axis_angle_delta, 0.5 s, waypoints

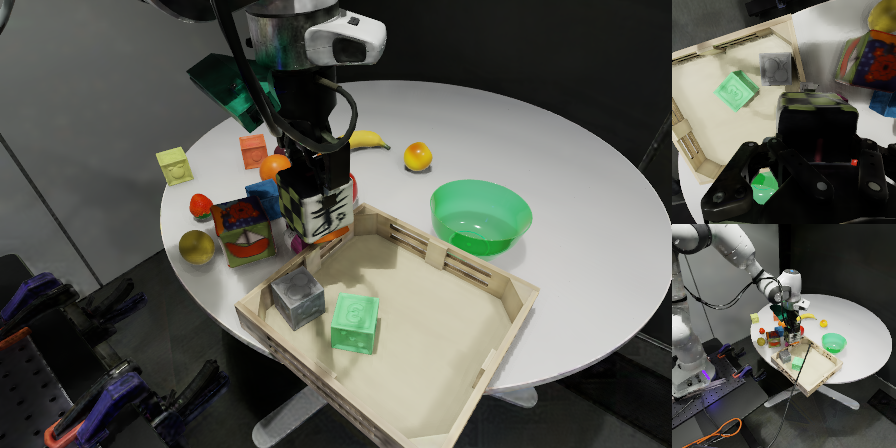R 498 -145 164, 2 -2 -100, 28 96 -1, 68. Camera 210 -436 461, 56 50 -66, 64 -77 -2

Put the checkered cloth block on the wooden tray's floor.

position: 5.4 -13.3 -3.2; rotation: 0.10 0.13 0.99 12.0; gripper: 2.8
